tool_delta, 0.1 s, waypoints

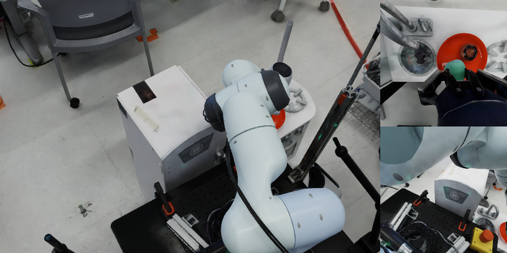R 299 1358 937, -4 99 13, 80 -5 60, 41. Camera 1068, 0 84 55, 100 0 0

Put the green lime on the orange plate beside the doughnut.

R498511516500501503499
